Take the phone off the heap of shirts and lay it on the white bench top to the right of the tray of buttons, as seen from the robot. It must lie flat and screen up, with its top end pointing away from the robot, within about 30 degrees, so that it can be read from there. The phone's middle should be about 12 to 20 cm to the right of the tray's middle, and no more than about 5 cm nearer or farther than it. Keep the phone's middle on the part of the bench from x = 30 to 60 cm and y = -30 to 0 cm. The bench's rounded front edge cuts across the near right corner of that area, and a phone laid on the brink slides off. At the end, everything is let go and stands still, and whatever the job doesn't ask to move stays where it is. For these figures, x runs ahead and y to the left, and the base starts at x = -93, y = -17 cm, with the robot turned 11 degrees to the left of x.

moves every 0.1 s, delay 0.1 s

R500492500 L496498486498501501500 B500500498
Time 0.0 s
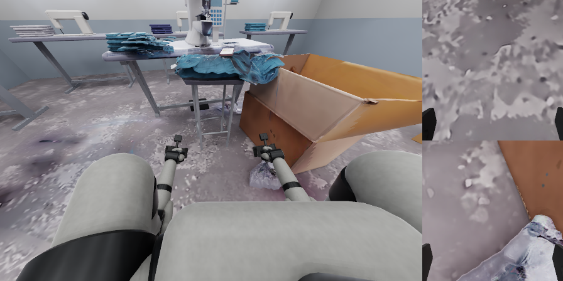C546 R588657385513566574597478503089e577603268 L443658381483567572597523502089e457604265

R500485499500501500500 L491493473497502502500
R499485500 L492497475497502502500
R500487499500502501500 L490500472496502502500
R502485498 L490495468496502502500
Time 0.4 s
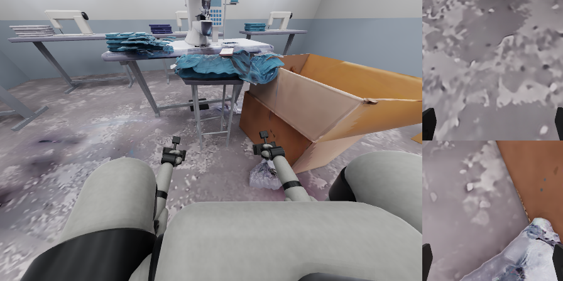C546 R587652385513567574598479502089e577603268 L441656373483569570597525499089e454605258

R502483499501502501500 L488493469496502502500e490502473
R502483498e494504497 L489496468495502502500
R503484497500503500500e492504497 L489495466495502503500
R499484498 L489494466496502503500
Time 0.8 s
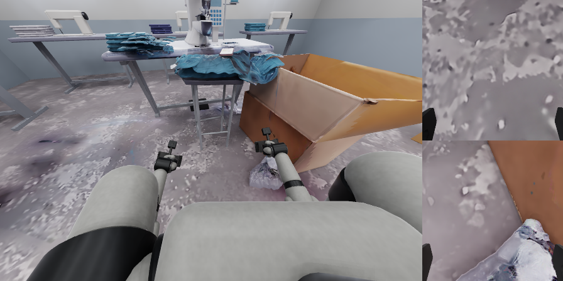C546 R589645385515566573598478499089e577603267 L437653361483573567596528495089e450605247

R495483499500501502500 L490494466495503502500
R497481499500502502500 L490493464495503502500
R498481499 L489492465495503503500
R501479499501502501500 L491492465495503502500
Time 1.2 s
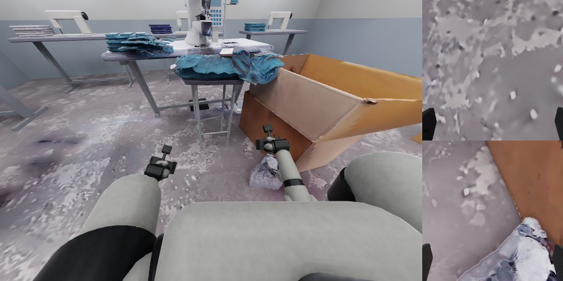C546 R588639384515567572598481498089e575603267 L432649348482576563594531490089e445603236

R501477500501503501500 L492491464495503502500
R501478501501503501500e493501504 L492491469496503502500
R498475501 L494491469495503502500
R499473500501502501500 L493487468495503502500
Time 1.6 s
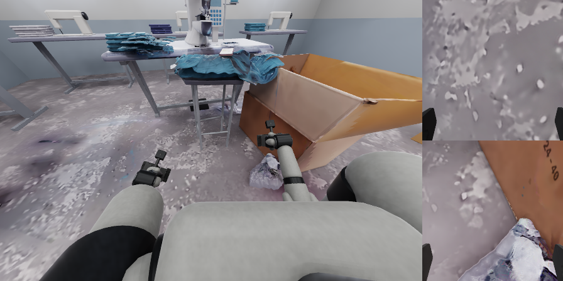C546 R588631384517567572598482494089e574603269 L428645335481579559593534485089e440599225

R500478501 L496489476497502501500
R500475501501502501500 L497490477497502501500
R499471499501503502500 L494485475496503503500
R499463501502503502500 L495483482497503504500
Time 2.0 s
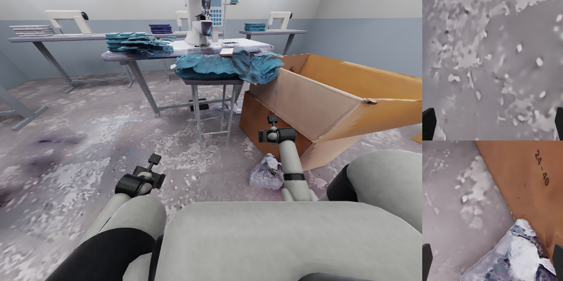C546 R588623383518568571598483491089e573603271 L425639324481581556592534482089e431589219

R499462501502503501500 L502488489497503501500
R500463500501504501500 L502487494
R499463500501504502500e491493516 L501481499
R499462501501503502500 L502480500
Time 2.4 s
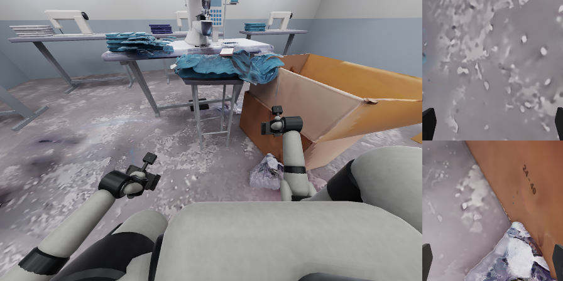C546 R588609383520568571598485486089e571600276 L424632321481582554591535479089e421575218

R499462501502503501500 L502478499
R499461499501503501500 L501472499
R500457499501503502500 L501468500
R502455499501504501500 L501466499
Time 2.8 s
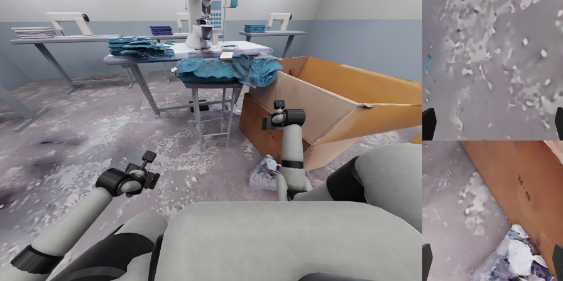C546 R587603383521568571598488483089e568599279 L424631321481582554591535479089e420574218

R502455499501504501500 L501464499
R500456499501504501500 L500461500
R502456499501504501500 L500461501500499501500
R501470499 L500473499501500501500
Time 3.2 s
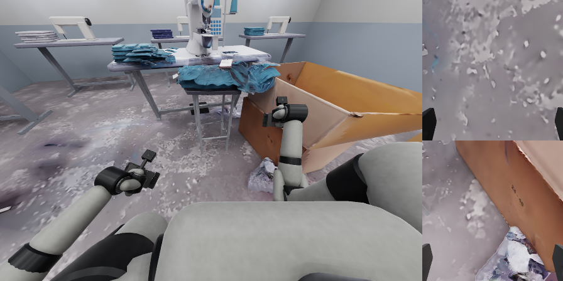C546 R587599383523568570597490478089e565598282 L424629321481582554592534479089e420573219

R502470498501503500500 L501472499
R501466498500504500500e488469503 L503466499
R500461498500504501500 L501459502500500500500
R497473500 L500472499501501501500
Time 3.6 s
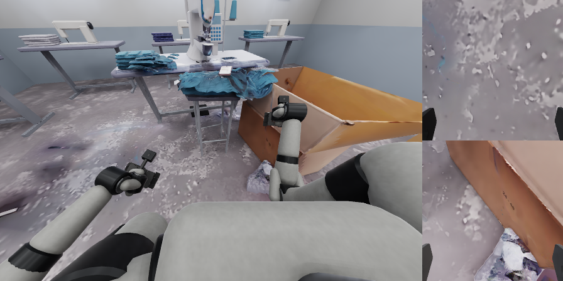C546 R589598383527568569596490472089e562598283 L424629321481582553592535479089e420573219

R498470500501501501500 L501471499
R499466499501502501500 L503465500500500499500
R499476498 L501471500502500500500
R500474498500502501500 L500471499
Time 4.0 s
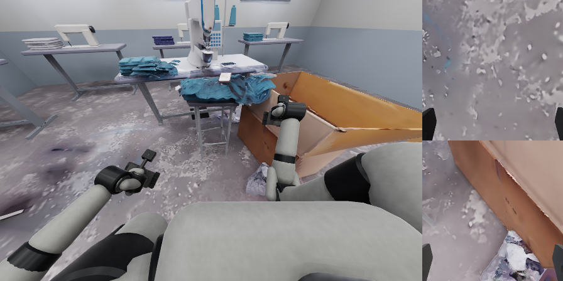C546 R587597383525567570596493471089e559598284 L424629321480582554591535479089e419573219

R501470497499503500500 L502464500499500499500
R501475498e488470499 L500469501501501500500
R501473499500503500500e487469500 L500470500
R496469500501502502500 L504465499
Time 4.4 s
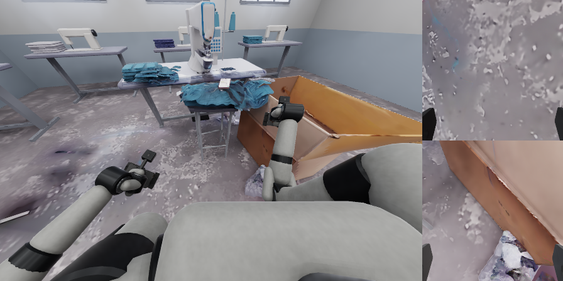C546 R589599382529567568594493467089e556598284 L424630321480582553591536478089e419573219

R497465500500502502500 L501457502500499500500
R499475499 L500471500502500501500
R500475499500502501500 L500470500
R500471499500503501500 L502465501500500499500
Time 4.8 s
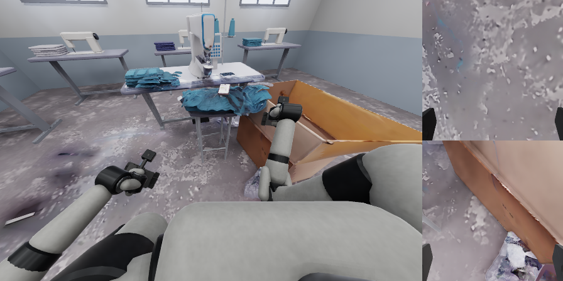C546 R587599383528567568594496466089e553598284 L424629321480582553591536479089e419573219

R501479498 L501471500501501500500
R501478498500502500500 L501472499
R502476496499503500500 L503466499
R502469497500503501500 L501459502500500499500
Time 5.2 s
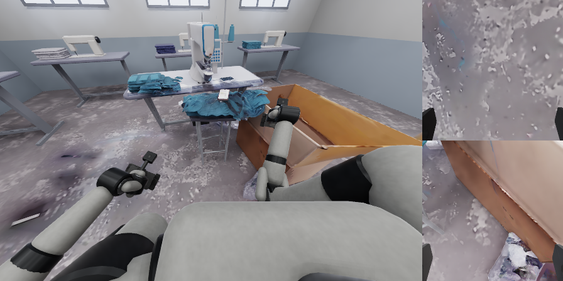C546 R587601382529568568593497463089e550598283 L424630320480583553591535478089e420573219

R501479499e488469498 L501473500501501500500
R502478498500503500500e487469498 L501473500
R497478498 L503469499
R498472499500502502500 L501462501
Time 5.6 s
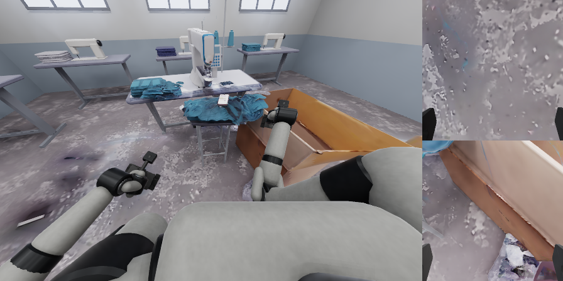C546 R588603382531567567592498460089e546598283 L424631320481583553591535478089e420573219

R499471499 L501463500
R499473499500502501500 L501464500
R501476498499503500500e489467500 L501467500
R502478498499503500500e488467499 L500468500
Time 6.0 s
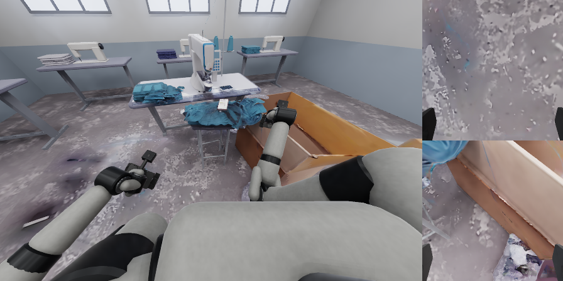C546 R587604382532568567591499458089e544597283 L424630320482583553591534478089e420573219

R498486500 L500478500
R499493499 L500487500
R500499497e501499500 L503493500e499497502
Re502505502 L502495501e497502503
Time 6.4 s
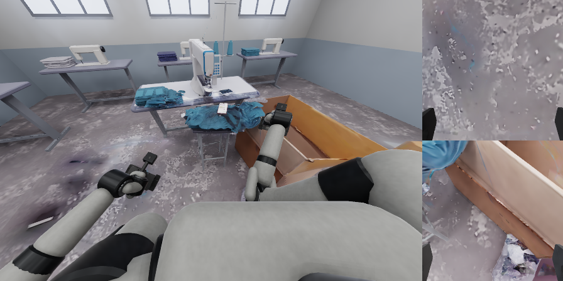C546 R587607382533568566590499456089e541597282 L424632320480583553591536478089e420574218

Re502506503 L501497501e497504503
Re502507503 L501496502e497504503
Re502508503 L501498501e497505504
Re502508503 Le497505504
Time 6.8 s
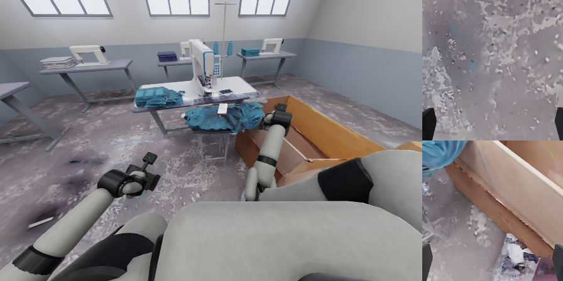C546 R587608382533568566590499456089e541597282 L424632320481582553591535478089e420574218

Re502507503 L500498501e497505504
Re502507504 L500498501e497505504
Re502507504 Le497505504
Re502507504 Le497505504
Re502507504 Le497505504
Re502507504 Le497505504
Re502507504 Le497505504
B505501503
B510502506
